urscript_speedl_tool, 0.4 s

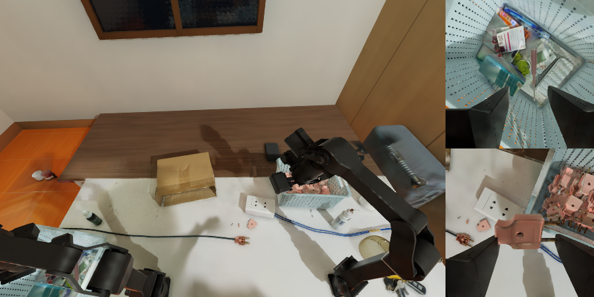R 216 587 344, -12 97 22, 95 5 30, 54. L -527 606 108, -20 98 2, 87 17 46, 40. Camera 817, -3 75 66, 100 3 0

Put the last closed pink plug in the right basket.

speedl(in_tool([-0.006, 0.263, 0.262, -0.24, -0.52, 0.80]), a=5) # right
rq_move(113) # right
speedl(in_tool([0.000, 0.000, 0.000, 0.00, 0.00, 0.00]), a=5) # left
rq_move(137) # left
